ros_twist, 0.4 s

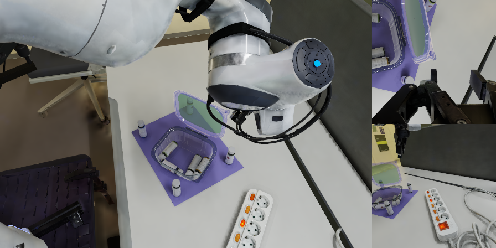R 616 201 255, 4 54 -84, 78 50 36, 44. Camera 358 -225 779, 15 60 -78, 97 -24 0

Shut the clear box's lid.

twist: {linear: {x: -0.001, y: 0.000, z: 0.001}, angular: {x: -0.01, y: 0.01, z: -0.01}}
gripper: {position: 0.044}
